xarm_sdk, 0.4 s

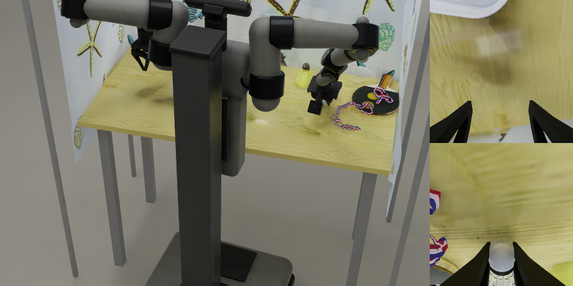R 441 -245 17, 40 -4 -91, 10 100 0, 21. L 286 337 130, 1 -1 -100, -100 9 -1, 56. Base. Camera -1504 -575 1332, 74 28 -61, 35 -94 0
right.set_servo_cartesian([441.2, -244.7, 16.5, -179.7, 23.9, 174.6])
right.set_gripper_position(200)
left.set_servo_cartesian([285.5, 337.0, 130.1, -179.7, -0.3, -95.0])
left.set_gripper_position(525)
base.move(0.0, 0.0, 0.0)

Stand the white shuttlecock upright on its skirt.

right.set_servo_cartesian([441.2, -244.9, 21.7, -180.7, 23.2, 172.9])
right.set_gripper_position(67)
left.set_servo_cartesian([285.5, 337.0, 130.1, -179.7, -0.4, -94.9])
left.set_gripper_position(533)
